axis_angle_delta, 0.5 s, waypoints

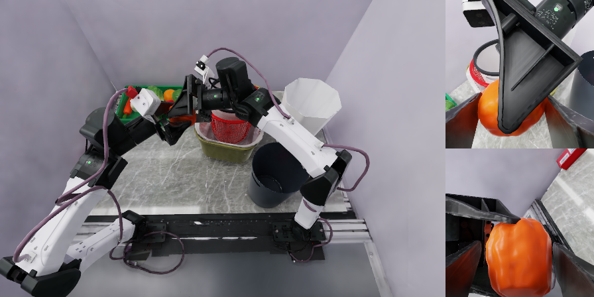R 265 119 405, 15 95 -28, 46 -32 -83, 88. L 256 114 422, 65 -76 4, -75 -65 -10, 75. Camera -124 6 864, 51 -2 -86, -1 -100 2

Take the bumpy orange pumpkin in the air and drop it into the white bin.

right position: 0.1 0.1 -0.1; rotation: -0.57 0.81 -0.12 0.2; gripper: 8.5
left position: 0.0 0.0 0.0; gripper: 3.5
